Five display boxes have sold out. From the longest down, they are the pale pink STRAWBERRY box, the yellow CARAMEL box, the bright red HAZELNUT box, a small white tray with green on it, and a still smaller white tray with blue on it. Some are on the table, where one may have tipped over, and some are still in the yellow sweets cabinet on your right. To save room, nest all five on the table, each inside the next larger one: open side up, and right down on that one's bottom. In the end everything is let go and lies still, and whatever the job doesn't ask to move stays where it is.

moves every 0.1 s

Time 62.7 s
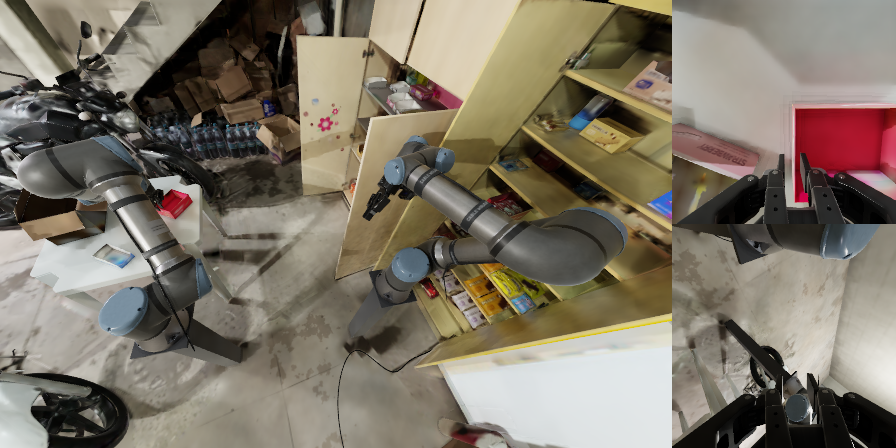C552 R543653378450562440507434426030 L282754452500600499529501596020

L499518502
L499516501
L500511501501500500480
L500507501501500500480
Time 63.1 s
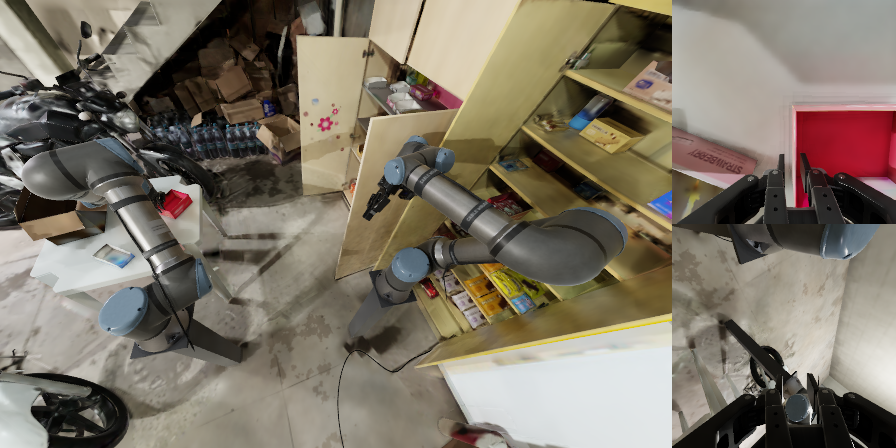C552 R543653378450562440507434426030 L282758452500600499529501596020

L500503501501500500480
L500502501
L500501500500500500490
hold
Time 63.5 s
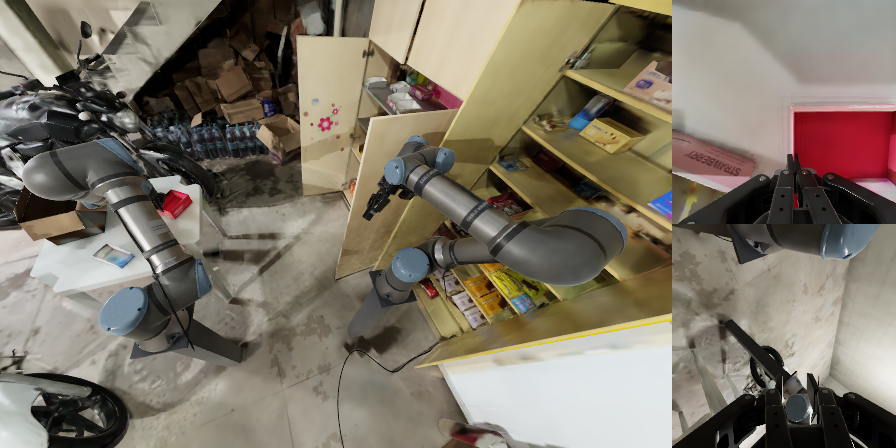C552 R543653378450562440507434426030 L282758452500600500529500596002

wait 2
L500495500
L500490500
L500485500
L500481500
L499477501
L499476501
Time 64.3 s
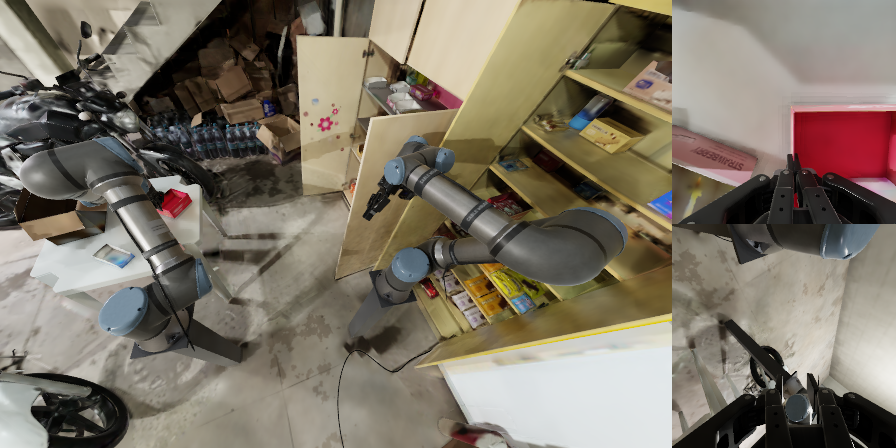C552 R543653378450562440507434426030 L282755452501600499529500596002

L499476501
L499476501
L499476501
L499476501
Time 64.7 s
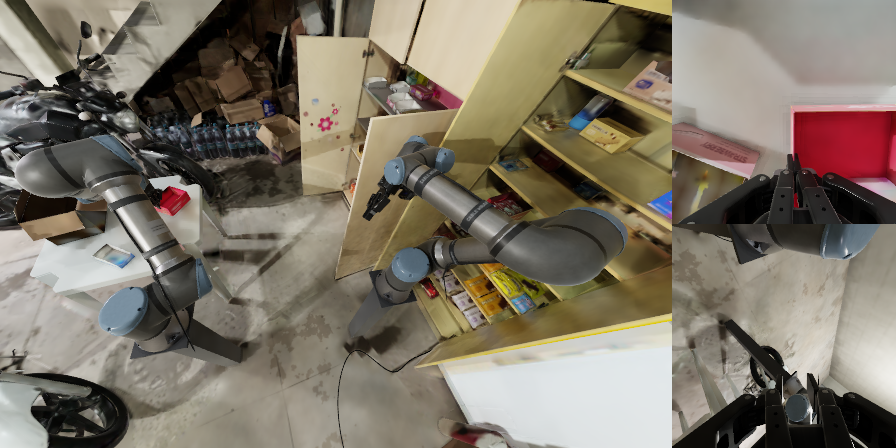C552 R543653378450562440507434426030 L282751452501600499529500596002

L499475501
L499475501
L499475501
L499475501
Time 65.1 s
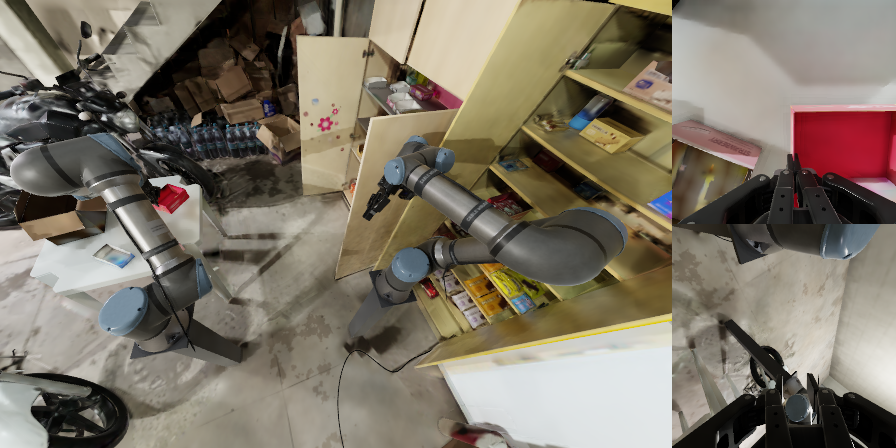C552 R543653378450562440507434426030 L282745452501600499529501596002

L499475501
L499475501
L499480501
L499485501
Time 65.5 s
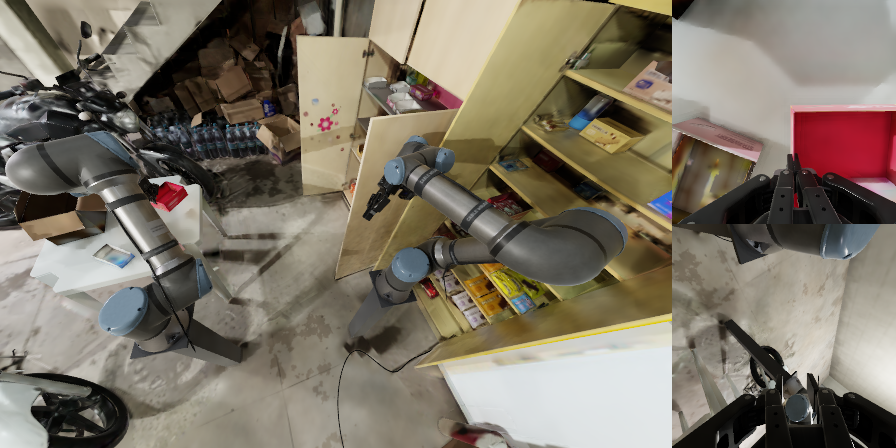C552 R543653378450562440507434426030 L282741452501600499529501596002

L498489502
L498492502
L498494502
L499496501
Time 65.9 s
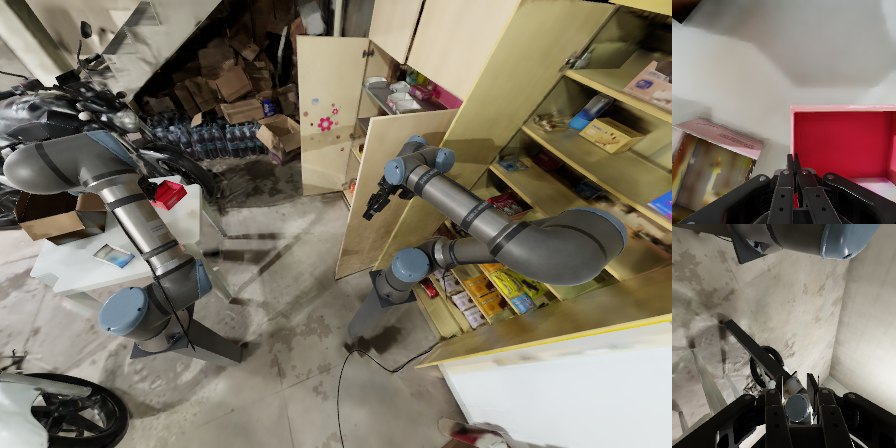C552 R543653378450562440507434426030 L282739452500600499529500596002

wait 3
L500502500
L500502500
L501502500
L501502500
L501502500
L501502499
L501502499
L500502499
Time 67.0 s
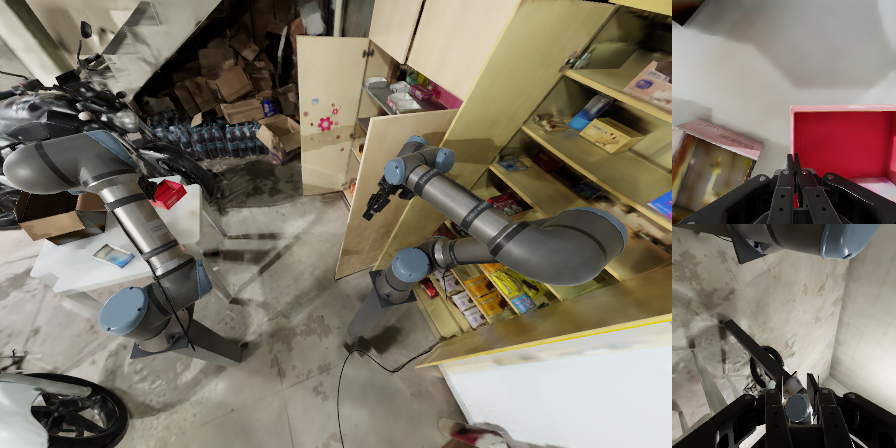C552 R543653378450562440507434426030 L281738453500600500529500596002

hold
hold
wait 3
L500499497500498499498
L502498489500494499498
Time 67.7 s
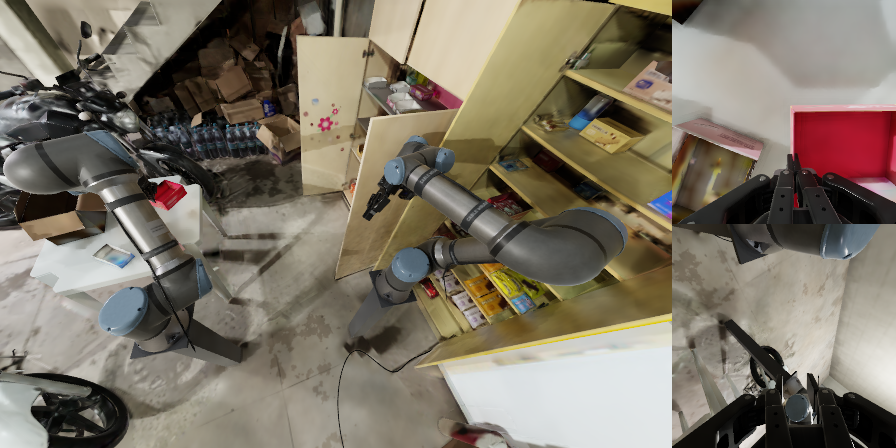C552 R543653378450562440507434426030 L281739452500600499529500596002

L504496476501487498498
L507493461501478497498
L511489447502469497498
L516488433501462496498
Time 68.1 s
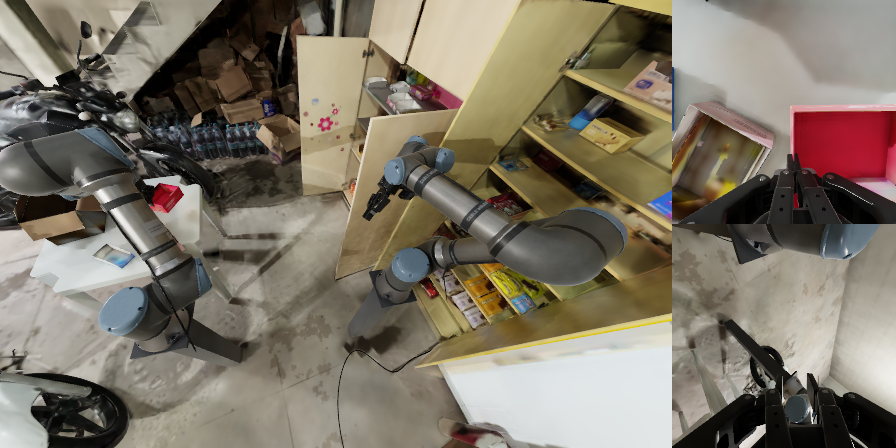C552 R543653378450562440507434426030 L283738446503600500517500599002

L523487422501455495498
L530488415501451494498
L537488411501449494498
L542490411500448494498
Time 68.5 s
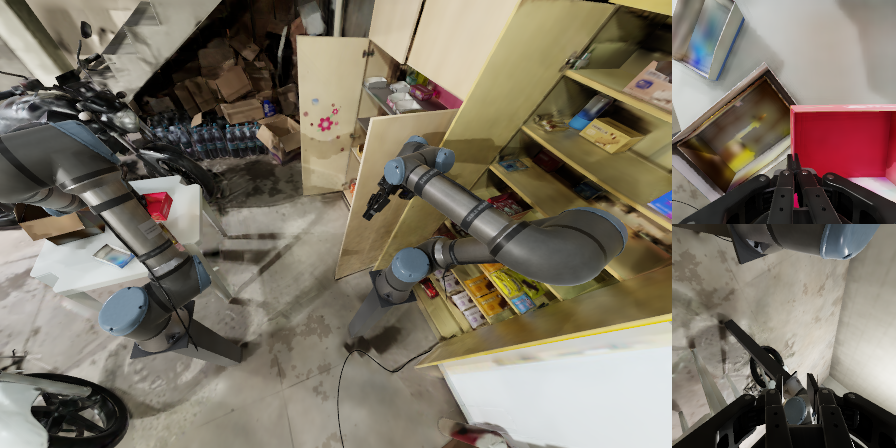C552 R543653378450562440507434426030 L289736424507600502474500596002

L546491414500450494498
L547493421500453494498
L545494431500458494498
L540496444500465495498
